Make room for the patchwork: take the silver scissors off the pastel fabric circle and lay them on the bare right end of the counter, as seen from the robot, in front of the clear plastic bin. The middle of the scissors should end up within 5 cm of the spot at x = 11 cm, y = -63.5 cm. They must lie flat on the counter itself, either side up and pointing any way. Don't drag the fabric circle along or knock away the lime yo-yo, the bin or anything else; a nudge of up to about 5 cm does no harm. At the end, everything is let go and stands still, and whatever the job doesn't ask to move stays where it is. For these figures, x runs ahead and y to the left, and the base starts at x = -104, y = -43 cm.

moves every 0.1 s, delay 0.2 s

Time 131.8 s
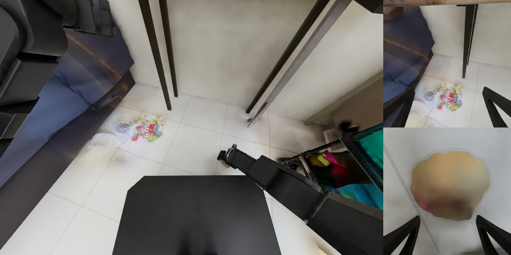C560 R559703299500600500587500450084e583598258 L432532348488553584599514505099e384544272

R502509500
R499508502
R494507503
R495506502
R497506501
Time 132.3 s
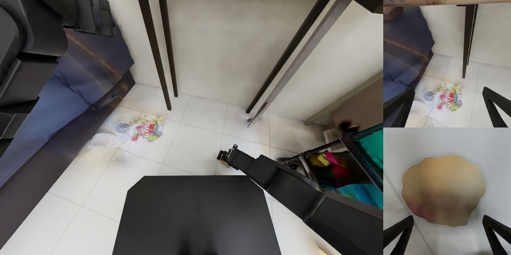C560 R561706299501600499587499450099e582598259 L432532348488553584599514505099e384544272

R497504501
R496503501
R494503502
R495503502
R495502503
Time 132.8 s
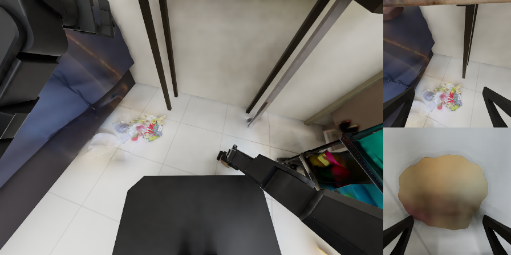C560 R561707299501600499587498450099e580598260 L432532348488553584599514505099e384544272

R495501503
R495501503
R494501502
R495501502
R498502501
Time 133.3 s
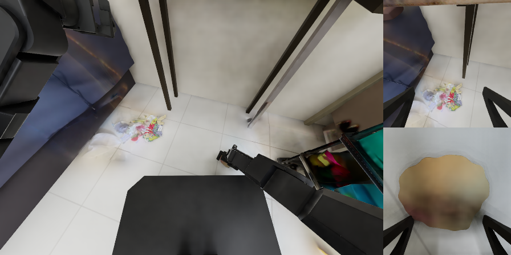C560 R560707299501600499587498450099e580598260 L432532348488553584599514505099e384544272

hold
hold
hold
hold
R499501500
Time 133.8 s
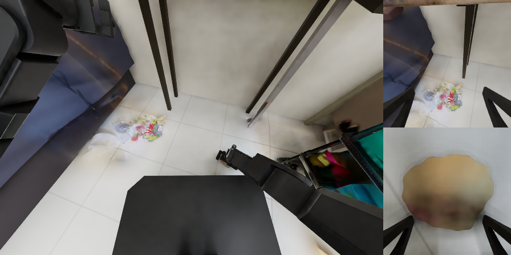C560 R560707300501600499587498450099e579598260 L432532348488553584599514505099e384544272

R498501500501500501500
R498502500
R499502499
R500503497
R500503498
R500503497
R500503497
